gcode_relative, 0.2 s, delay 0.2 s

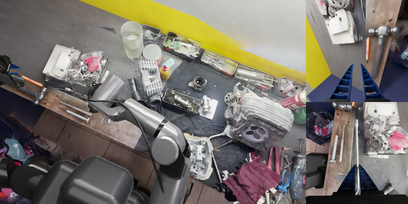R 342 207 72, 5 43 -90, 99 9 10, 9. L 306 566 126, 45 2 -90, -89 5 -44, 21. Camera 182 -132 1004, 26 11 -96, 41 -91 0

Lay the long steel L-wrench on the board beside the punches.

T1 G91 G1 X-13.9 Y17.5 Z-16.8 A-0.6 B-0.1 C-2.0 S0.0
T2 G91 G1 X0.0 Y0.0 Z0.0 A0.0 B0.0 C0.0 S22.0
